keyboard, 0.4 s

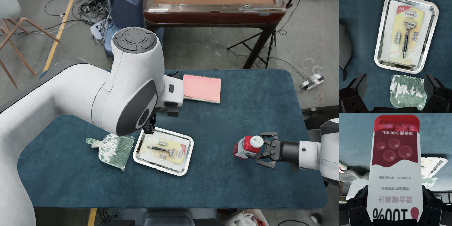R 320 705 153, -80 54 26, -30 1 -95, 55. L -53 542 213, 0 100 -1, -7 -1 -100, 70. Camera 860, 0 92 39, 100 0 0

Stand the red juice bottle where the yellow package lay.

R> d28 f21 s5 x40 L> d1 w1
